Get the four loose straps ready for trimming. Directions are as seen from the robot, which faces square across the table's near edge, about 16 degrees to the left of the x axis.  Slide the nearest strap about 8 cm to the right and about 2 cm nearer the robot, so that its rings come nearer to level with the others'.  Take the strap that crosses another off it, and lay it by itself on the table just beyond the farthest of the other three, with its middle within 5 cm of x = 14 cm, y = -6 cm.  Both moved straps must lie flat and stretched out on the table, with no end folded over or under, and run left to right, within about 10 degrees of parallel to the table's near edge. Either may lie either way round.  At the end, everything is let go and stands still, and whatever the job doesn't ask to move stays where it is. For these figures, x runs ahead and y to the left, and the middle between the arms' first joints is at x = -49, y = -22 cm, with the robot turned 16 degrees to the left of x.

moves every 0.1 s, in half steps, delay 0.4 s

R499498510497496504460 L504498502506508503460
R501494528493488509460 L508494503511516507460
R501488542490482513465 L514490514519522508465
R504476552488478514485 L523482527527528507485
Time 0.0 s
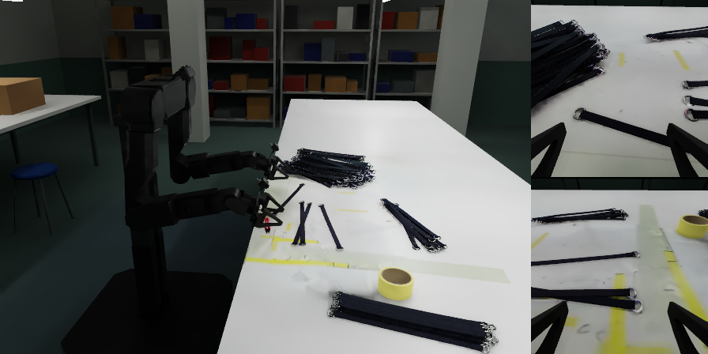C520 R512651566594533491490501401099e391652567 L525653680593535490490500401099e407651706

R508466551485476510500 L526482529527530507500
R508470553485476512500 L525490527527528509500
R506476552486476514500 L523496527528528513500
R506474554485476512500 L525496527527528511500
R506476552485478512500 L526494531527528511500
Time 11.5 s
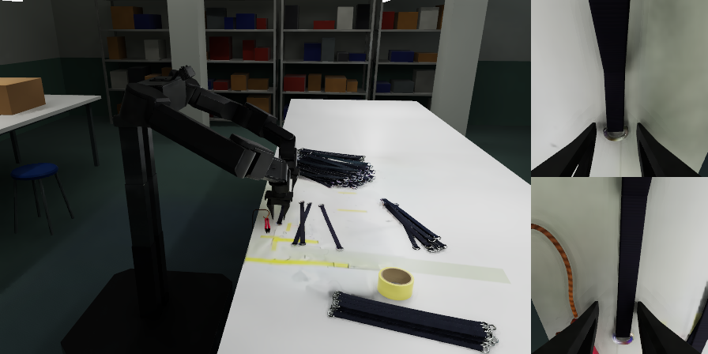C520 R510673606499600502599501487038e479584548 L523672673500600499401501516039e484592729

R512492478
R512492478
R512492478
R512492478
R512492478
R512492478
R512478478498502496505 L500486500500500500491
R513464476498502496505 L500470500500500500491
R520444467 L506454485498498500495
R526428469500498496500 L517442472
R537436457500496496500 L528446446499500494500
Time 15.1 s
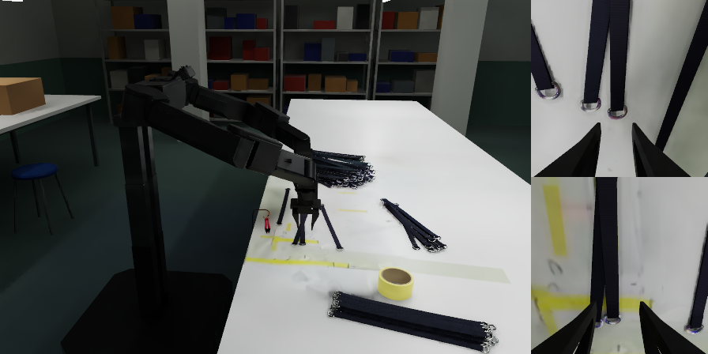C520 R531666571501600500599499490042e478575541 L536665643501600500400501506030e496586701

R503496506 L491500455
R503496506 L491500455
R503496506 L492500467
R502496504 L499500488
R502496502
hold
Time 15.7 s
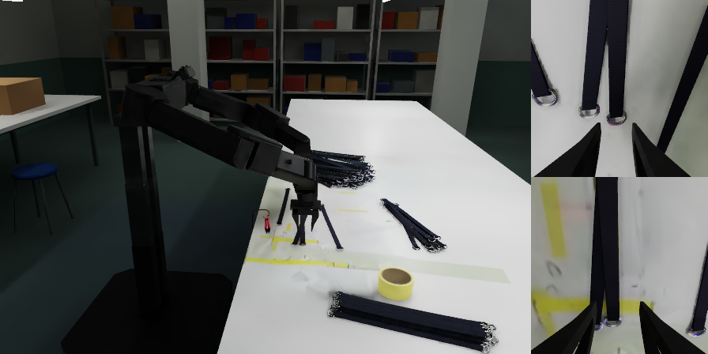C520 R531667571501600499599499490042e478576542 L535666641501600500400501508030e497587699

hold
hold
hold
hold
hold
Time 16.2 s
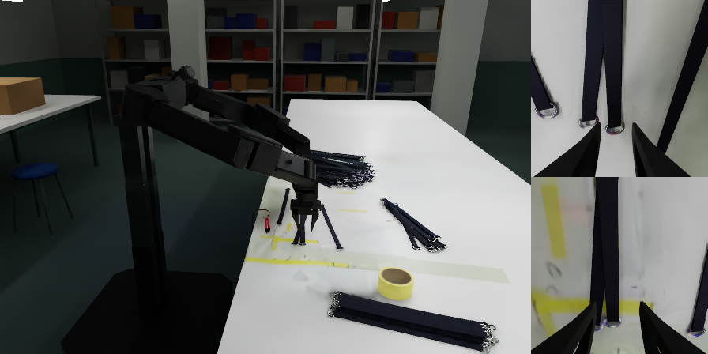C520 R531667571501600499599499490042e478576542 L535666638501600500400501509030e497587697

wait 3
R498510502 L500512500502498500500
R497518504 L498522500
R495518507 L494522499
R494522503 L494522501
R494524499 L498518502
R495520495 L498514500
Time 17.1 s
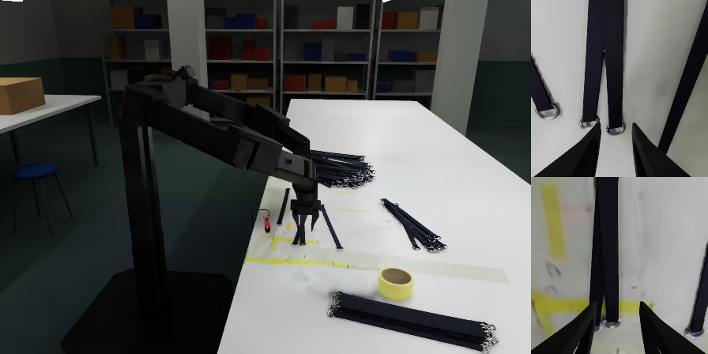C520 R532667571501600500600499491042e478576542 L535667638501600500400501509030e497588696

R495518495 L496514500
R495518495 L496514500
R493518495 L496514500
R491518495 L496512500
R493516495 L498510500
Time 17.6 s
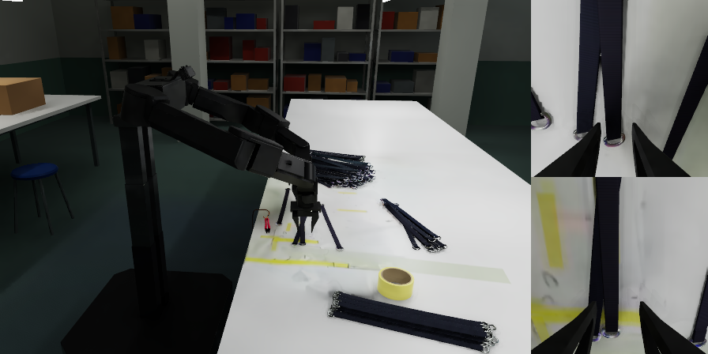C520 R532669572501600500600499491042e478577544 L535671638501600501400501509030e497589695

R493516495 L498510500
R494516497 L496510500
R493518495 L494510501
R493516495 L496508500
R491514495 L496506500
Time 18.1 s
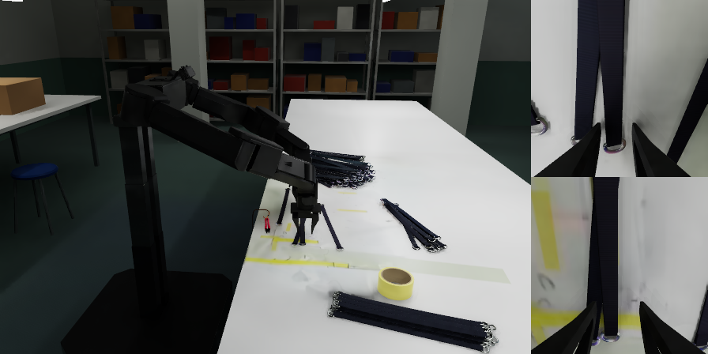C520 R532671573502600500600498491042e479578544 L535673638501600500400501508030e496590694

R491512495 L496506500
R491512495 L496506500
R491512495 L496506498
R493510495 L496506498
R498504496 L496506498
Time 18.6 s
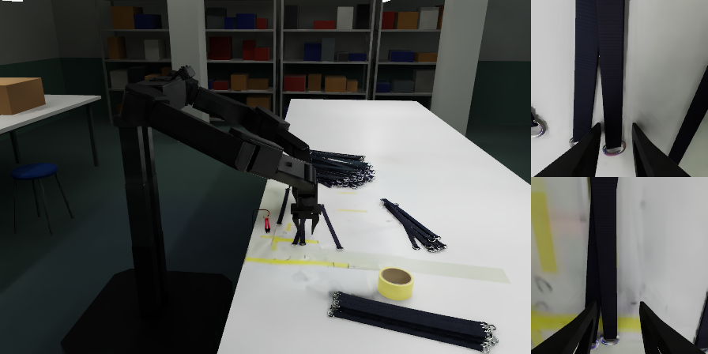C520 R532671573502600500600498491042e479579545 L535673638501600500400501509030e496590694

R500502496 L496506500
R500502496 L496506500
L496506500
L496506500
L496506500
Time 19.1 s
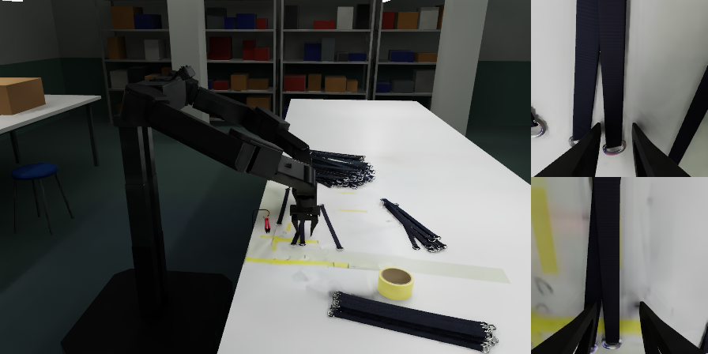C520 R531673572501600500600499491042e479579545 L535673638501600500400501509030e496590693

L496506500
R500504500 L498504498
R500506500 L500504498
R500506502500500502495 L500504498500498502495
R500506502500500500495 L500504498500498502495
R500506502500500500492 L500504498498498502492
R498506502500500500492 L500504500498498500492
R498506500498500500492 L500504502500498500492
R498504502498500500492 L498504502500498502492
R498506502500500500492 L498504500500498502495
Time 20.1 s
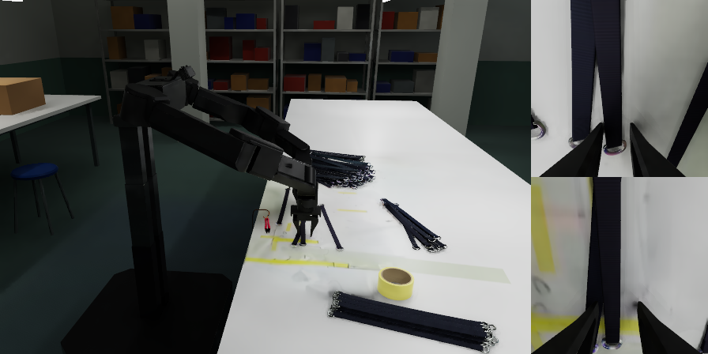C520 R531673572500600501600500490036e479579545 L535673637500600501400500510024e497590693

R498506502500500500492 L500504500500498500495
R498504500500500500492 L498504500500498500506
R498506502500500500495 L498504502
R498506500500500500495
R500496502500500500506 L500496500
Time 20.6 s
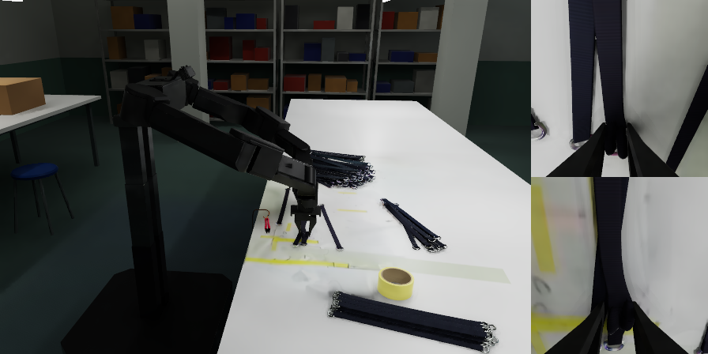C520 R531673572500600500600500491027e479579545 L535673637500600501400500509020e497590692

R504488502 L504486500
R508470499 L508468501
R516452498 L512454501
R520448496 L516452502
R526446495499500494500 L516456502
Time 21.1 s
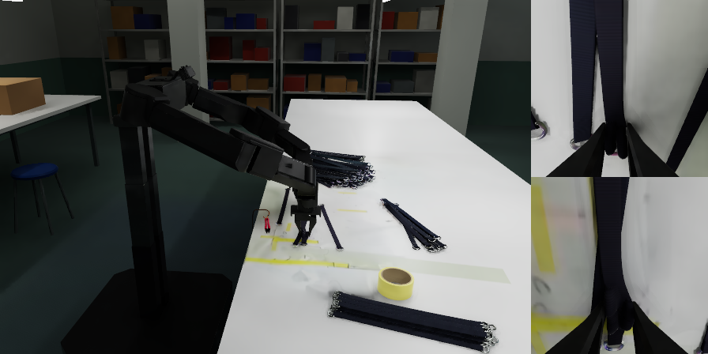C520 R531673572500600500600500490027e479579545 L535673637500600501400500509020e497590692

R518460498 L507474505
R512472497 L507484509
R510476497 L505488509
R510476497 L505488511
R512476497 L505488511
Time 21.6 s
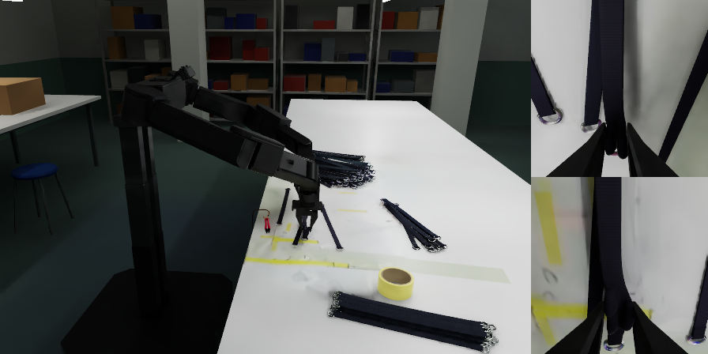C520 R532668572499600499599501490027e479577545 L536667637499600502400499508020e497587692

R512476497 L505488511
R510482497 L507490509
R504490500 L508494513
L506498515
L504500516
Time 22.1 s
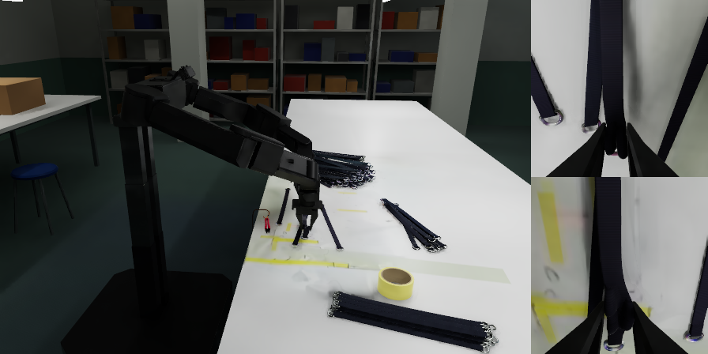C520 R533666572499600499599500490027e479576545 L536666635499600501400499509020e498587693

L504500516
L503500510
hold
hold
hold
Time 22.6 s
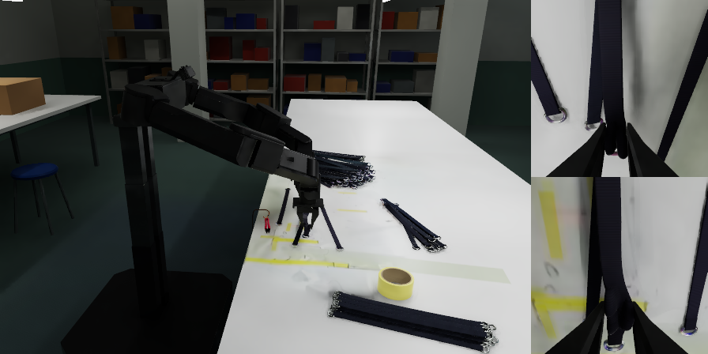C520 R533665571500600499600500490027e479575544 L536665637500600501400500509020e498586693

hold
hold
R512490501501498492500 L512490501499500494500
R524482501500498486500 L523482503499500488500
R545470507498498480500 L546472511500498480500
R560466513497496476500 L558466517499496474500
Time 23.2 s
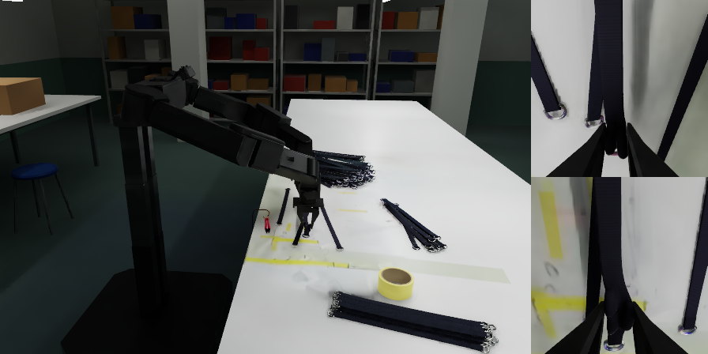C520 R533665571500600499600500490027e479574544 L537665637500600501400500508020e498586694

R540478515500496486500 L538478516500498484500
R543484521498496486500 L537486524502498486500
R559486525497496478500 L554490528502496480500
R566482526497498478500 L558484529502494480500
R568486530499498476500 L562488533501494476500
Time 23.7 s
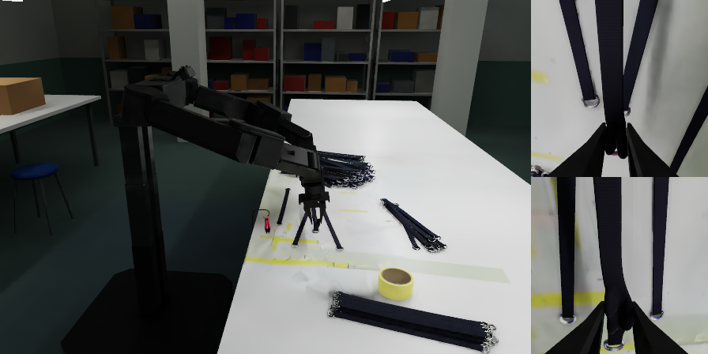C520 R543659572515599499599485491027e479572544 L545659637514599498401514508020e498583696

R574494531499496472500 L567500536501494472500
R554502530497496478500 L549508537504494479500
R543518525495498478500 L542522535505492477500
R541534523497496474500 L544532529503494471500
R521558522496496484500 L521550526502496484500
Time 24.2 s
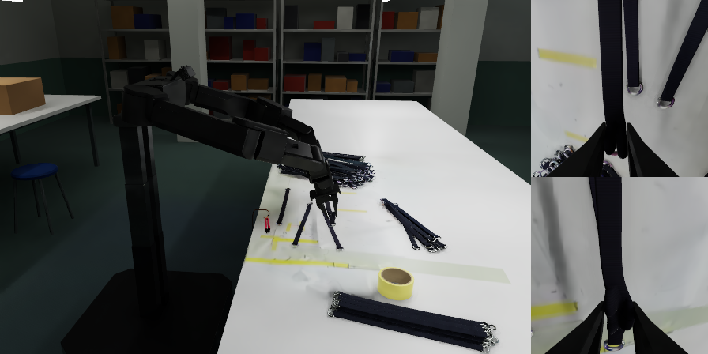C520 R559655576536593499593464494027e482571549 L559655640535593495407536506020e498581698

R496576521498496498500 L503568526505498495500
R494562517 L503556522506498497500
R497548508 L503542512e494528487
R500542502e501532522 L500536502
R494546499e498534518 L495540495
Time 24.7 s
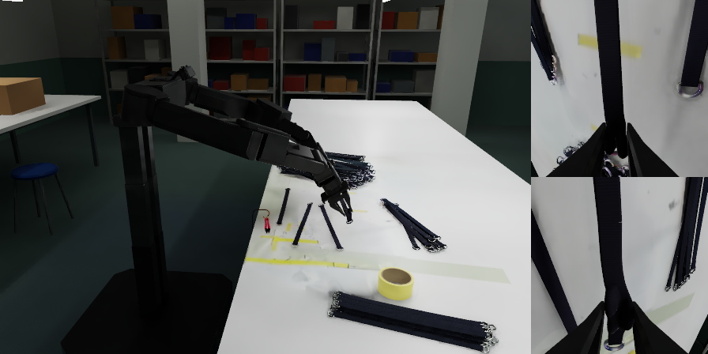C520 R569658580554584499584447496027e484574555 L569659644552585496415553503020e498583699

R490544497 L495534495
R493536491 L495530493
R496532486 L494532487
R492536485494504501500 L494534485
R490536483494504501500 L492532483
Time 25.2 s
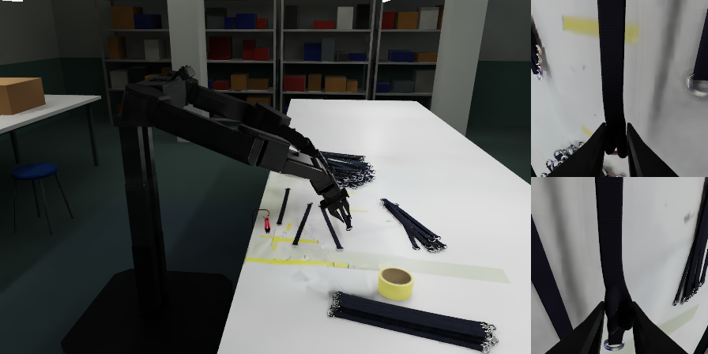C520 R570663583554584501584446498027e484580560 L570664648554584497416554501020e497587699

R490536483494502503500 L490530481
R492530483 L492526483
R492524483496504502500 L494522481
R490524483497504504500 L492520481
R490526481497504504500 L492520481
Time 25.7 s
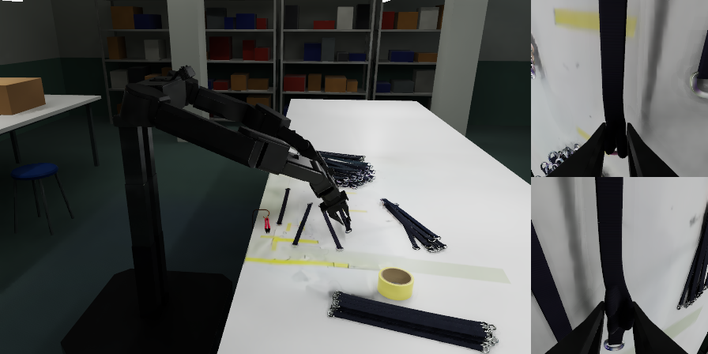C520 R570666584554584501584446498027e485582562 L570667649553584497415553501020e497588698

R494524481 L492520481
R492524481 L492520481
R492518487 L492516485
R495508495 L497508492
R500502496 L499502494
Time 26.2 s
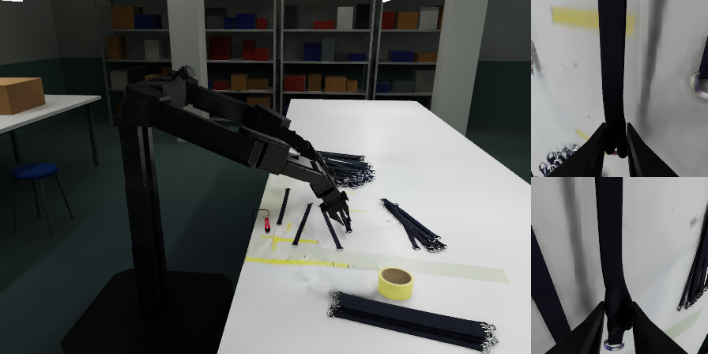C520 R570667583554584501584446497027e485582563 L570668649554584498416554501020e497588697

L499500494
L500500496
hold
hold
hold
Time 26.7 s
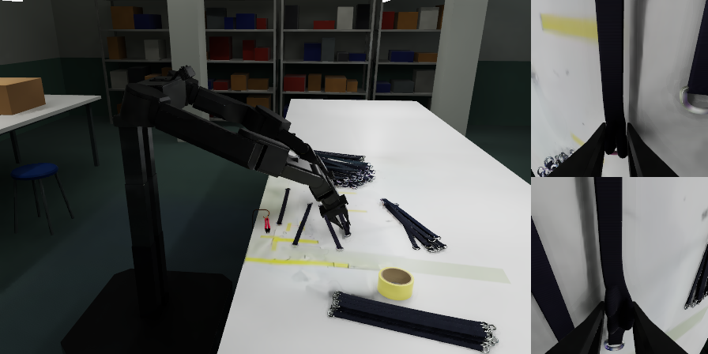C520 R569669581554584499584446496027e484583563 L569670647553585498415553502020e497589695

R500502500500498500514 L500500500500500500514
R500502502500498500509 L500500500500500500509
R499500506
R498500514 L497498492
R498500514 L497498492
R497500510 L497498492
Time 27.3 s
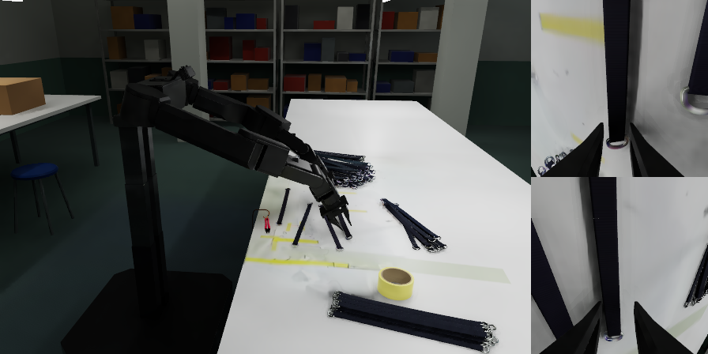C520 R570669580554584498584446497034e484583563 L570670648553585499415553502027e497589695

R499490510 L499488494
R503480508 L502480496
R504456502 L502456496
R505436493 L500440496
R497398494501500494524 L490404497494500499531
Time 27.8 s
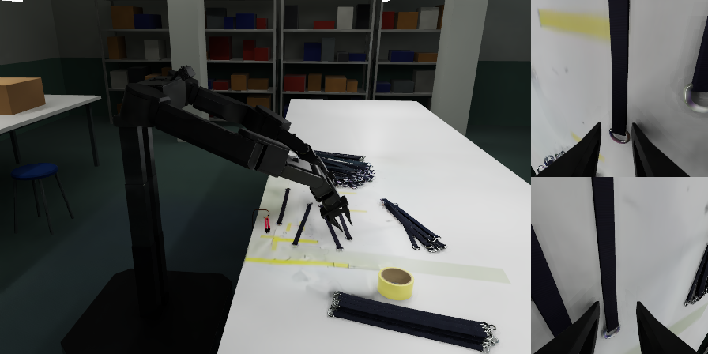C520 R569669581553585498585447498036e484582562 L570670648553585500415553502030e497589695

R482374500501500494524 L478386521496498498531
R471392511505496495513 L474404537498498496517
R472418517505494495500 L474428533
R476446521503494496500 L474454521
R486454514503496496500e484490470 L482462520
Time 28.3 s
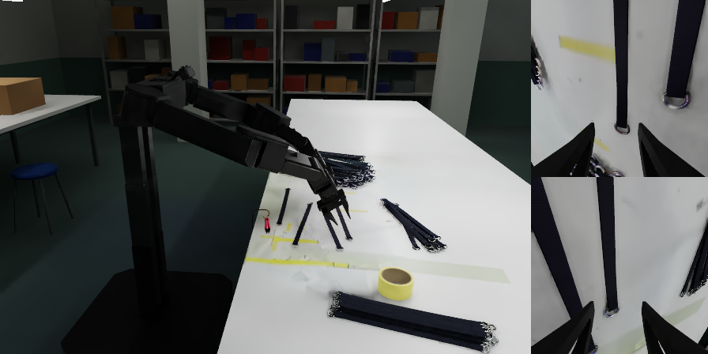C520 R564657579551586495586449496058e482578553 L564657642551586499414551504058e497585698

R498462504 L500472530
R506474501 L510480535e492498531
R506486497 L512484537e491500527
R506486497 L512488537
R505486495 L506496537
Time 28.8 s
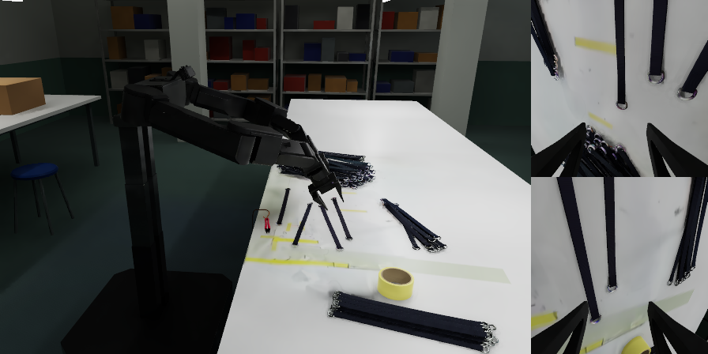C520 R558647581552585498585448497059e478572541 L557648642551586498414552505059e496582707

R505488495 L507498539
R506490497 L506498530
R504492500 L504498514
R504494500
hold
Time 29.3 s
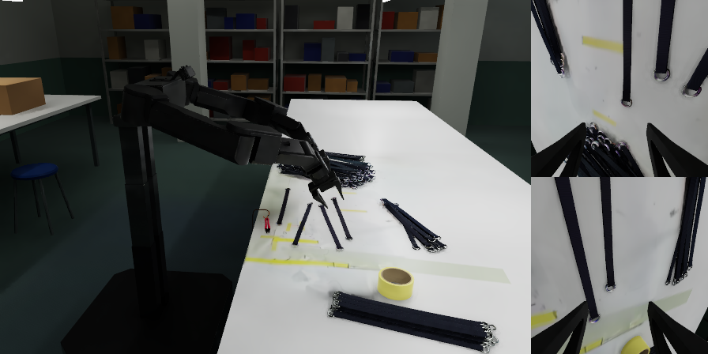C520 R558646581552585498585447497059e478572541 L559645644553585498415553503059e496582709

hold
hold
hold
hold
hold
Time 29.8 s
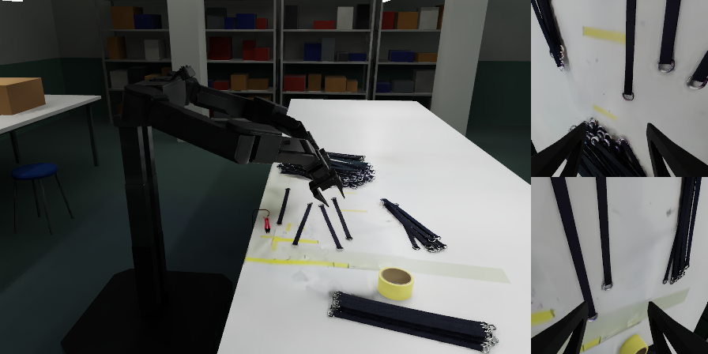C520 R559645581553585498585447497059e478572540 L559645646553585498415553502059e495582711

hold
hold
hold
hold
hold
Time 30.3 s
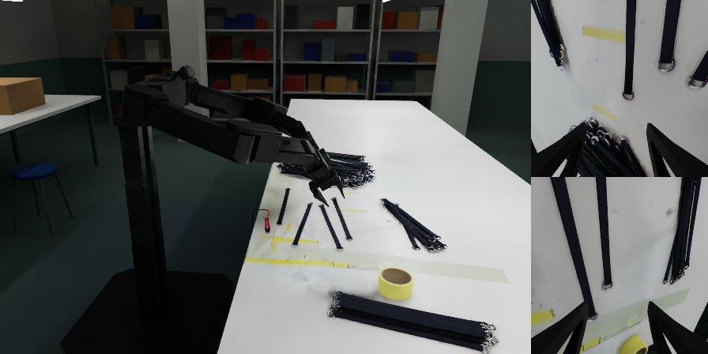C520 R559645581553585498585447497059e478571540 L560645646553585499415553502059e495582711

hold
hold
hold
hold
hold
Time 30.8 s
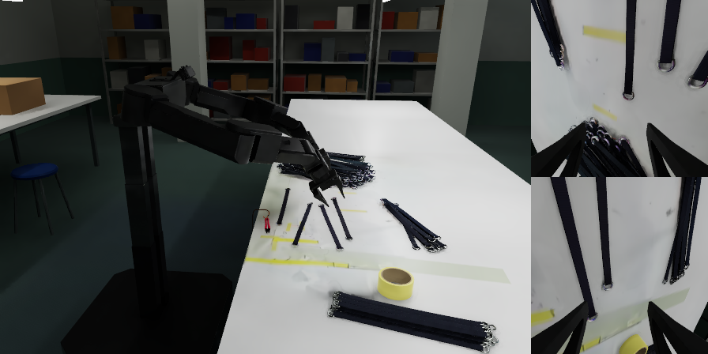C520 R559645581553585498585447497059e478571540 L560645647553585499415553502059e495582711

done
